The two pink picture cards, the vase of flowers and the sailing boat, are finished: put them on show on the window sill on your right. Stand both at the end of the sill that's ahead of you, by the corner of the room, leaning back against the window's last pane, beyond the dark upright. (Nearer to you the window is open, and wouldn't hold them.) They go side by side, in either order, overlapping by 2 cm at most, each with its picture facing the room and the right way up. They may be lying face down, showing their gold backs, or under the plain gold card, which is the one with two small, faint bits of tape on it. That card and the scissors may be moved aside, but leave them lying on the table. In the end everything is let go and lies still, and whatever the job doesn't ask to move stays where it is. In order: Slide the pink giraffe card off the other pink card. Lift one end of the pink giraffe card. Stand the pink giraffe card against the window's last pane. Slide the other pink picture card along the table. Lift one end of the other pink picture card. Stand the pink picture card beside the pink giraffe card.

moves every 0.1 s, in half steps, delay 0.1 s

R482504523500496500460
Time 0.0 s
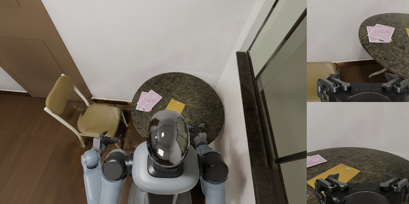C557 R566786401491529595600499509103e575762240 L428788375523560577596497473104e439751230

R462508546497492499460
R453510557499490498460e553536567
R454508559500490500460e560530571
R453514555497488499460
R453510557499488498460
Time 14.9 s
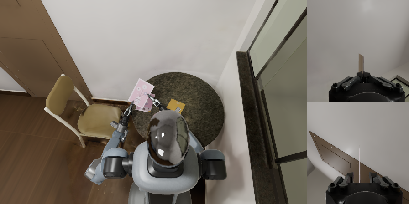C557 R486761437430471565515583553035e584778309 L459771430542440568482421441003e413772300

R494494508e511494520
R497496505e513494515
hold
hold
hold
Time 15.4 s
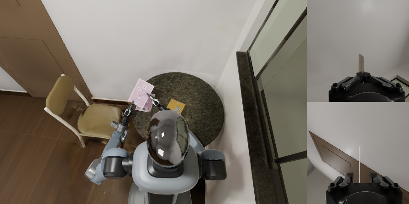C557 R485760438430471565515583553035e585777311 L459771430542440568482421441003e413772300

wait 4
R498498501500500500464
R498498501500500500464
R498498501500500500475
R498498501500500500494e508496506
R500500500e508496506
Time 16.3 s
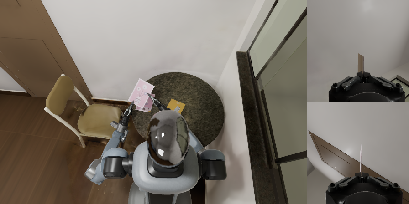C557 R485760438430471565515583553002e585777311 L459771430542440568482421441003e413772300

hold
hold
hold
hold
L501498497500500500531
L499498498500500500531
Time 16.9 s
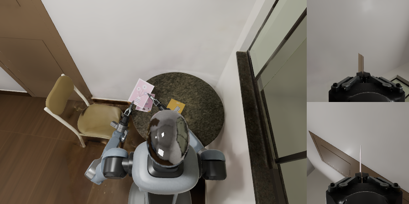C557 R485760438430471565515583554002e585777312 L459771430542440568482421442006e413772300

L492510488500498500524
L485520480500498500507
L483526478
L486520483
L489516487
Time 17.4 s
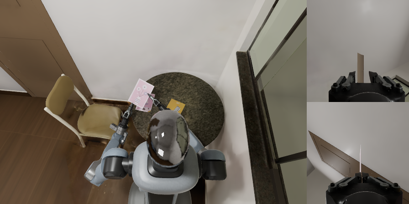C557 R485760438430471565515583553002e586777312 L457774426542440568482421441033e413772298

L490514488
L493512490e506504487
L493510492e508506487
L491508492
L492508494
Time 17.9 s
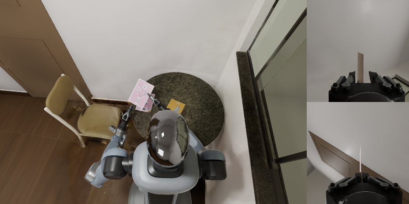C557 R485760438430471565515583553002e586777312 L455776423542440568482421441033e414773296

L494508494
L494506496
L497504497
hold
hold
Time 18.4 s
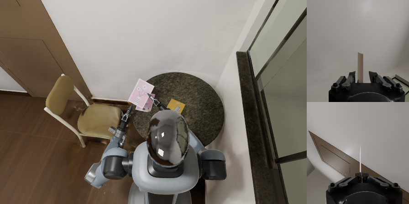C557 R485760438430471565516583553002e586777312 L454777422542440568482421441033e414773295

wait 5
R504496505501500497498e501498504
R515488520506504492498e501498508
R533472544512510486498e499496515
R554456565517516480498e497496522
R575444583519522473498e496494528
R596432597521528468498e496492533
R620416607523534467498e494490540
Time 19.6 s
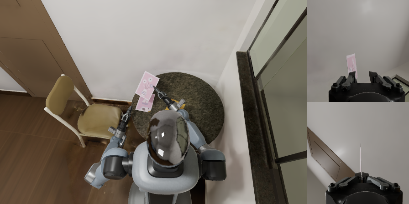C557 R498753453434476571539570559002e586776317 L454777422542440568482421441033e414773295

R647406611523540465498e494488542
R674396610522548464498e493486544
R701384604520554464498e494484546
R723378586517558467498e492482547
R746374566516564470498e494482546
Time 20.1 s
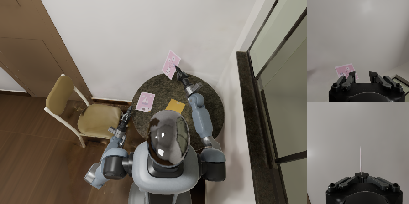C557 R543728481462481590582538543002e585772328 L454777422542440568482421441033e414773295

R754376541513566475498e493480544
R756382513510566480498e493480542
R751390485507564483498e494480540
R736406462505560488498e494480535
R711420445504556492497e493482532
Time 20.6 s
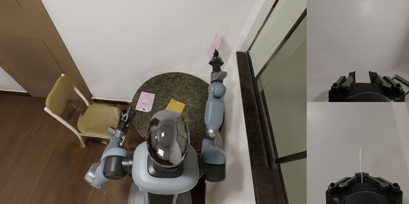C557 R609699486515476596598515489002e583767339 L454777422542440568482421441033e414773295

R680438438503548495497e494484527
R643454442501538497498e495486523
R606470451502528499497e495490516
R558484471501516502497e495494510
R522496489501506502497e497498503
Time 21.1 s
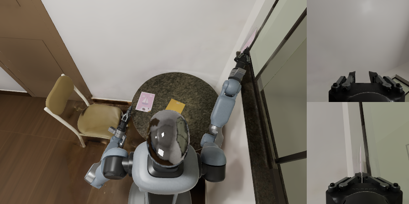C557 R648686473547473584588511455002e583763344 L454777422542440568482421441033e414773295

hold
R502504499
R502504499
R502504499
R500504500
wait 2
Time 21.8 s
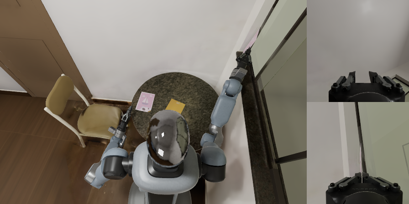C557 R650685472548473583588511453002e583763345 L454777422542440568482421441033e414773295

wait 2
R504504501
R511506501
R513506500
R512506498e527500487
R511508501e531500484
R509508501
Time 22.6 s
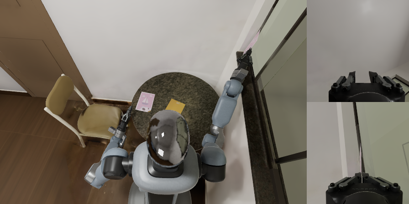C557 R652687472548473583588512453002e585763344 L454777422542440568482421441033e414773295

R505510503499502498497
R504510501
R504512501
R503512501e519502486
R502512499e520502485
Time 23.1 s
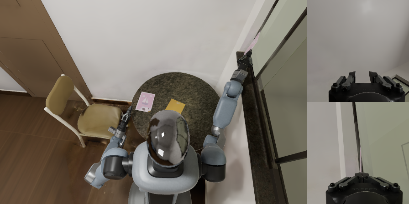C557 R653690472549473583587511453002e587764342 L454777422542440568482421441033e414773295

R500512500
R499512503
R501512502
R500512500
R499510503
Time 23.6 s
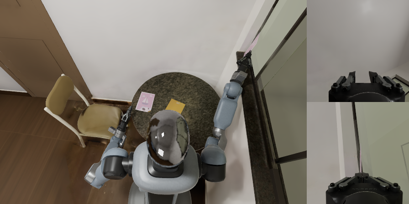C557 R654692472549472583587511452002e589764340 L454777422542440568482421441033e414773295

R500500500
hold
hold
hold
R502502499502500499515
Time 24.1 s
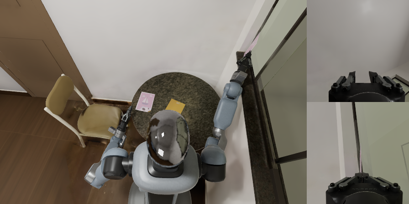C557 R653692472549472583587511453002e589765339 L454777422542440568482421441033e414773295

R502502499502500499515
R508502499501506502512
R514496498503510503500
R506496500503508503500e502496506
R506500500503508503500e505496503
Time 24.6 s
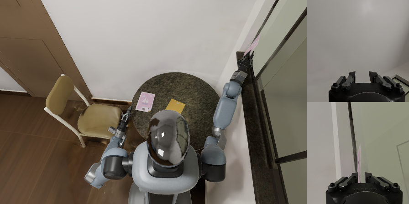C557 R656693471553472580585513449016e588764340 L454777422542440568482421441033e414773295

R510496499504510501500
R510496499505508503500
R507498502503508503500
R510498499503510503500
R508498499505510503500e504494507
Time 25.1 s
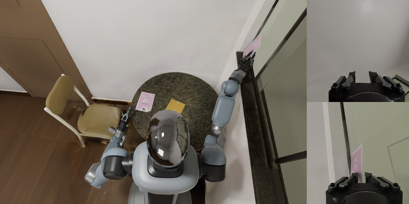C557 R659693470560472575580516442016e587763342 L454777422542440568482421441033e414773295

R508500499505510503500e508492506
R511498501503510503500
R510496499503508503500
R500496500
hold
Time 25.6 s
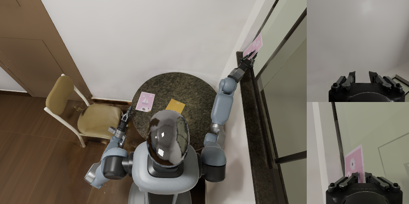C557 R662693470567473569574520436016e587762344 L454777422542440568482421441033e414773295

R494498496e515502489
R493498490503500497500e518504484
R495496485
R493498485
R493496485504502499500
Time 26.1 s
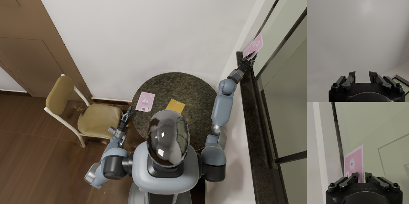C557 R661693468567471569574520436016e589762342 L454777422542440568482421441033e414773295

R495498485506502498500
R494500489e512506486
R493500490e514504485
R488494489503500495500
R485496492504500494500
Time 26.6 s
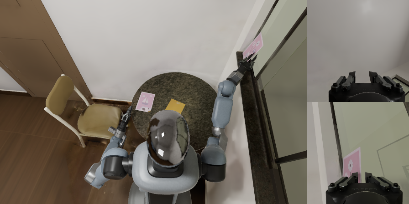C557 R660693465567469567574521436016e590764339 L454777422542440568482421441033e414773295

R487498492505502496500
R486498490
R482498491503500497500
R482498491
R488500495
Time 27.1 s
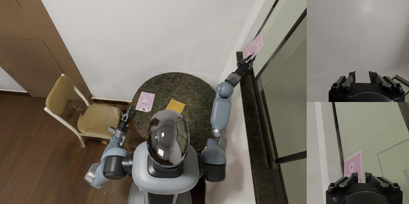C557 R657692462567466566574520435016e590765337 L454777422542440568482421441033e414773295

R493498498e508500493
Re511498494
hold
hold
hold
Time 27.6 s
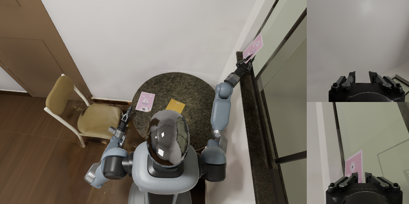C557 R656693462567466566574520436016e591765336 L454777422542440568482421441033e414773295

hold
hold
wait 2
R476512518497494497500e499502496
R411548562487476492500e497508490
R321606612468454485500e493514479
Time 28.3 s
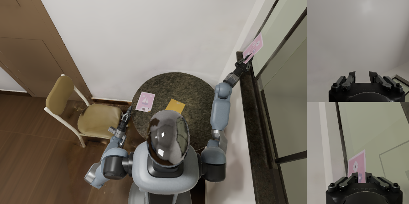C557 R655693463566465567575519437016e591766336 L454777422542440568482421441033e414773295

R235672631454436481500e489520472
R323618576472458490500e492514482
R289654555465452490500e491514478
R179730540449426485500e492518469
R259686516461446489500e490516474
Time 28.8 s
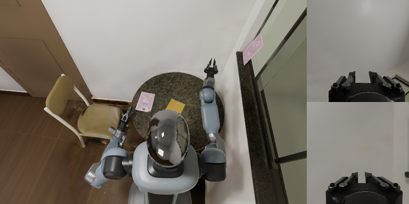C557 R593731488517488598598492482016e589769330 L454777422542440568482421441033e414773295

R266692465460446492500e489516472
R196740410449426491500e492516467
R273688419461448496500e489514472
R317660395465456496500e490512476
R293668352459444496500e495510477
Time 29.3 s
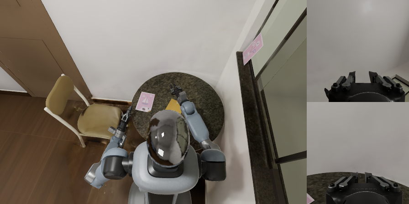C557 R528782475466525590592489538016e586774322 L454777422542440568482421441033e414773295

R352630384470462499500e493510479
R409582412481474500500e495506485
R429558428483478499500e498504492
R455544451489488499500e496504493
R491506492
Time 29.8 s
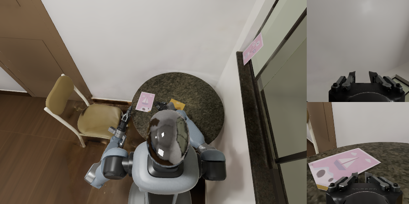C557 R497809449442544568576499565016e586775318 L454777422542440568482421441033e414773295

hold
hold
hold
R502504499500500500483
R504508499500500500483
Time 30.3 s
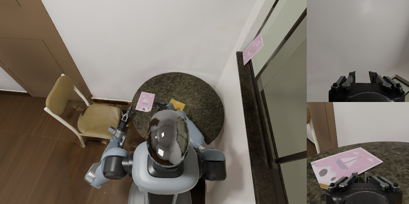C557 R496809448441544568576499566012e586775318 L454777422542440568482421441033e414773295

R504512499500500500491
R502514499
R501514497e516492510
R499514496e516492512
R503512501
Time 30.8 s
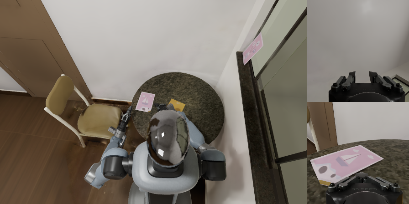C557 R496812448441544568576500565000e587775318 L454777422542440568482421441033e414773295

R503514501
R502514499
R500500500500500500500
hold
hold
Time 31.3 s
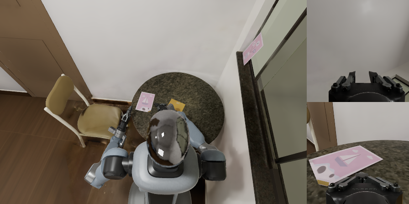C557 R496812449441543569576499565000e587775319 L454777422542440568482421441033e414773295

hold
R494502500 L487526511492502502500
R488502502497500499500 L471550520485504505500
R482502502 L461564523482504508500
R486502502 L473544515489502506500
R484502501e503494516 L476544516487502506500
R479502500e502492518 L473554521482506508500e497498511
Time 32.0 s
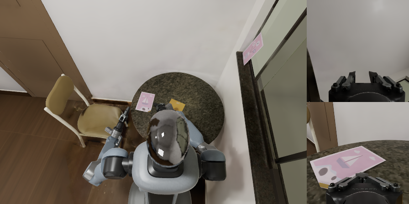C557 R493812449441544568576500565000e586775320 L448788426546450573484414451033e411771298

R477502499 L464562526478506509500e495496516
R483502499 L473540519487500504500
R476502497 L476542518483502507500
R473502500 L476556524474506510500
R472502498e498494520 L471544522480506511500
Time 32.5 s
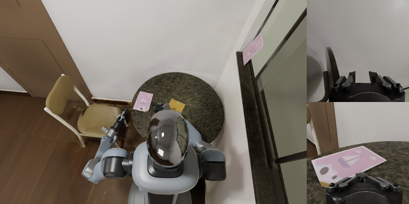C557 R489812449441544568576500565000e585774322 L443800431552464577487407465033e409770301

R470502499e499492523 L482538523478506509500
R467502502 L486548528466508513500
R460502500 L493526525467510515500e447460504
R457502497 L503510524469510514500e443454506
R470502499 L522500522483508507500
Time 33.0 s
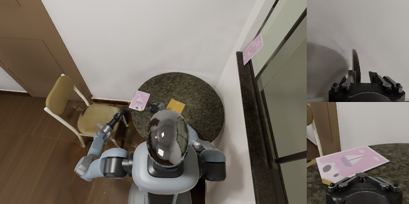C557 R480812449441544568576500565000e581774327 L437813438560496580499400496033e400764304

R480502498e503490522 L528492521
R488502502e510486524 L524500517
R492502502 L514502517e494490521
R494502502 L509502514e488486523
R494502500 L507502510
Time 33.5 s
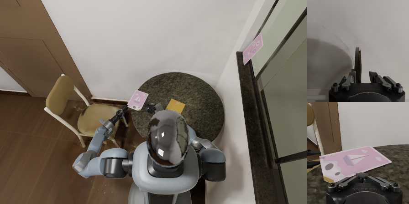C557 R475812449441544568576500565000e580772330 L442812443562500578500400500033e398761308

R493502498 L505502509
R491502499e508490518 L505502509
R491502499e511486522 L507502508
L507502508e491488518
L504502505e490488514
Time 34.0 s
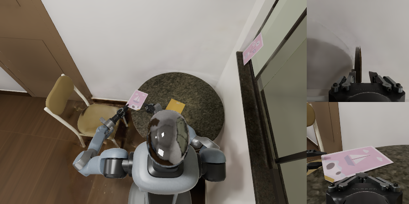C557 R473812449441544568576500565000e581771332 L444812445562500578500400500033e398760310

hold
hold
hold
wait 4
L501500502500500500467
L501500502500500500467
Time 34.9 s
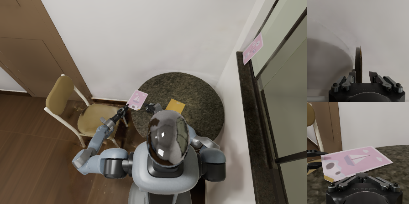C557 R473812449441544568576500566000e581771333 L444812445562500578500400500027e397759312

L500500500500500500479
hold
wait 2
R516478505494502502537 L500488500
R535454510492504507537 L500476500
R541432516495506510529 L501466502
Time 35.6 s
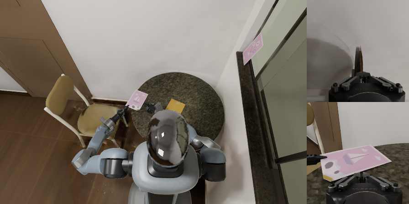C557 R475812448441545567576502565007e582771333 L444812445562501578501400500003e396759311

R523444512498504507511 L503474501
R504454505497498516500e524486509 L504458499508498498498e480480496
R499458504493496525500e526484510 L501440497513496496498e478478490
R512456505493496530500 L509436495518498496498
R511460494490494535500 L511440494520496496498
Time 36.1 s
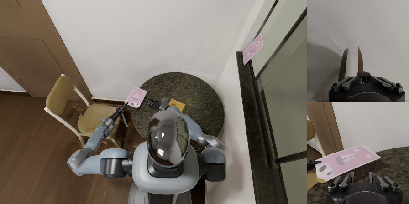C557 R481800450435541564575518564036e589768333 L444800445560494580499400493003e392755309

R522462491488496535500 L512450490520496496498
R525462488488496533500 L511454488520496496498
R525458488488496533500 L513462489520494496498
R525454486488496535500 L515466487518496496498
R525456486490496535500 L516472484517496495498
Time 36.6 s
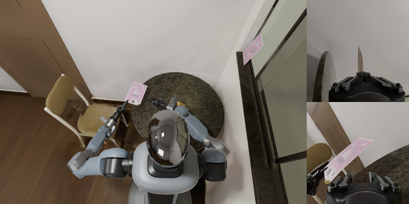C557 R486791446421526556561548563036e594768328 L446788443556478580497403475003e393756307

R527458485490496535500 L512474486518496496498
R525460486488496535500 L518484484516496497498
R524462488488496533500 L514486485516494497498
R518464490488494533500 L517490482515496495498
R514466491488494535500 L515494482516496497498
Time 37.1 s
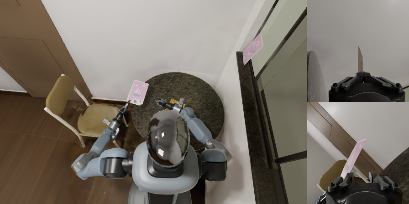C557 R492781442414505550538572558036e596770323 L451782438553463577495409460003e397761305

R507472496488496535500 L515500481514494498498
R499474498488496533500 L519502479513496496498e534528493
R491478505488494533500 L519504479513496496498e534528495
R486480509488494535500 L513504483514494498498
R474486517492498520500e477500526 L507504489506498500498
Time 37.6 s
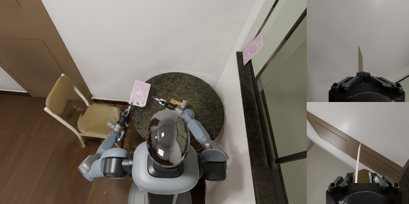C557 R493775441413483546510586550036e591772323 L456781433548451573494415447003e404766305

R469488520e490492528
R468482517 L497500503
R473484513
R476486510
R480488509
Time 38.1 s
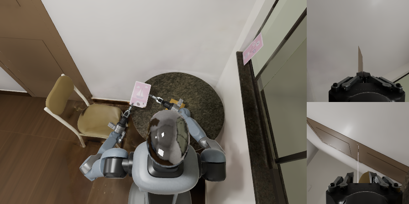C557 R487774445413481546506588547036e587771328 L457782432548450572494416446003e406768305

R482488508e500492519
R483488507e504490518 Le509506495
R487490506 Le508508493
R489492506
R487490504
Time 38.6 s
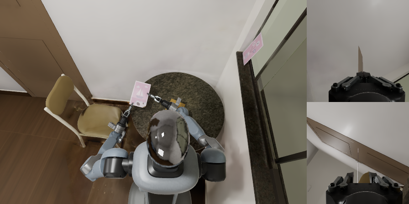C557 R484773446413481546506588548036e587770331 L457782433548450572494416446003e407768305

R487488504
R490490503
R494490502e505494509
R494490500e504494507
R498492501
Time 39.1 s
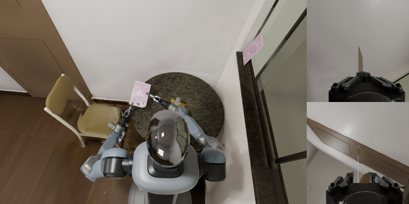C557 R482773447413481546506588547036e586770332 L456782432548450572494416446003e407768304

R496490499
R496492499
R497496499
hold
hold
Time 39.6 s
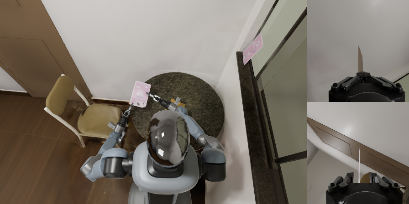C557 R482772447414480546505588548036e587769332 L457782432548450572494416446003e407768304

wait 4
R500500500500500500463
R501500502500500500463
R501500502500500500475
R500500500500500500494
hold
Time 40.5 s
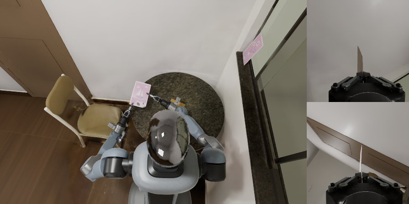C557 R482772447414480546505588548002e587769332 L457782432548450572494416446003e407768304

hold
L499500498500500500531
L499500498500500500531
L491508486500500500524
L484514476502500499507
